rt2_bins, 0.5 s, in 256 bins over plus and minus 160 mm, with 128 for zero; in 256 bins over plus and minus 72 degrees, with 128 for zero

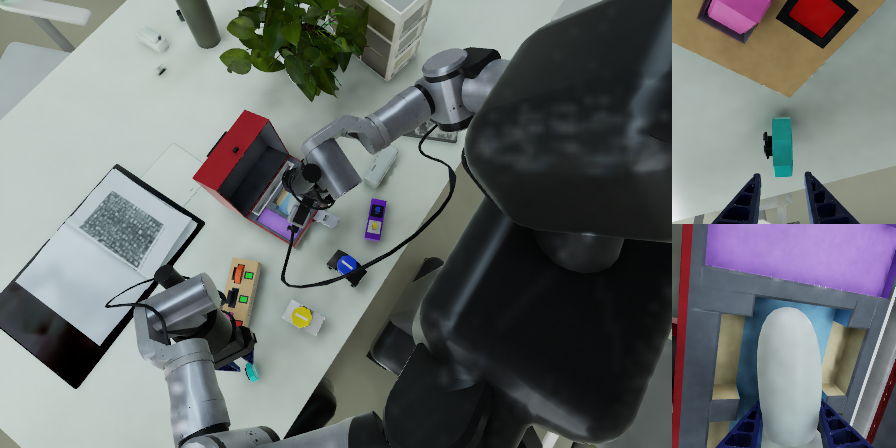R 422 -27 41, 30 12 -95, 91 27 32, 35. L 280 377 65, -36 20 -91, -49 -87 1, 30. Camera 154 190 918, 15 -22 -96, -83 -56 0

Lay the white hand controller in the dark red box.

0 128 128 127 129 128 128 137 128 128 128 128 128 128 182
